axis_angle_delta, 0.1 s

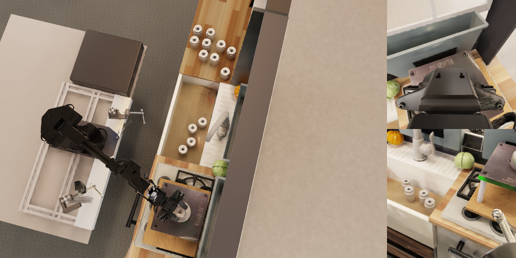R 362 -150 200, 65 -27 -72, -39 -92 -1, 29. Camera 399 -114 1241, -5 20 -98, 97 24 0

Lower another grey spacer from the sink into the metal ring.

position: -0.3 0.2 -2.5; rotation: 0.22 0.98 0.01 2.4; gripper: 0.0
